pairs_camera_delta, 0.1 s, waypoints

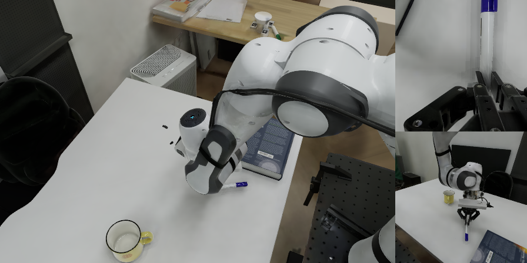R 46 180 1071, 17 63 76, 11 75 -65, 15. Camera 962, 0 -65 -76

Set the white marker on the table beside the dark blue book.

position x=-4 y=+9 z=+7 rotation rx=+0.3 ry=-0.4 rz=+0.1 grip=-15
